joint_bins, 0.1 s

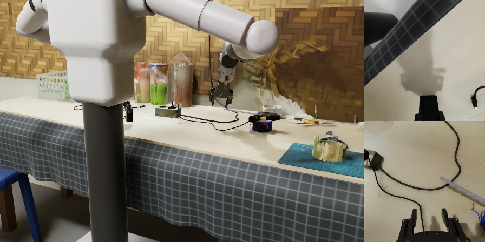R joints 7 70 -28 -112 79 44 -11, 418 -247 103, 47 31 -83, 38 -92 -13, 47. L joints -59 59 92 -124 82 -49 -34, 279 104 70, 16 -29 -94, 71 70 -10, 38. Camera -920 -738 408, 87 43 -26, 44 -90 0

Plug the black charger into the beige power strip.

133 120 123 133 102 123 153 174 128 127 125 136 107 129 125 0
